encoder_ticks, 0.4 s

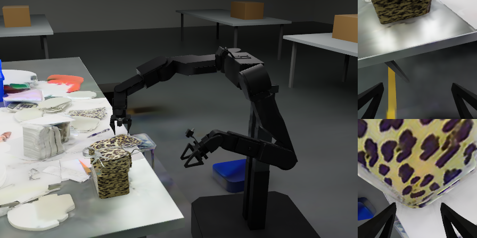R joints -82 15 114 -35 -65 60 44, 693 -179 21, 0 0 -100, 100 -7 0, 64. L joints -20 -10 6 130 5 -1 -54, 427 266 52, 82 7 -56, 0 -99 -12, 99. Torso joints 120. Base. Camera 677 1778 803, -14 -93 -34, -99 15 0
1118,2220,3340,1649,1304,2726,2551,64,1817,1932,2120,3522,2107,2041,1430,99,120,0,0,2048

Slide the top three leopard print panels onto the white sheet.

1119,2220,3340,1650,1305,2726,2550,65,1817,1932,2120,3522,2107,2041,1430,99,120,0,2,2048
